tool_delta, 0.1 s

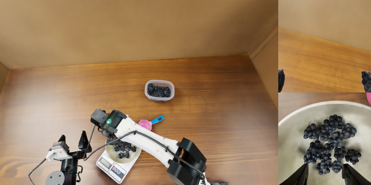R -84 745 154, 0 100 -1, 100 0 -2, 36. L -274 670 156, -10 8 99, 96 -25 12, 88. Camera 865, -1 88 47, 100 1 0

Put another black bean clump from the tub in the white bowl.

R511501460503502499501 L500500500500500500500
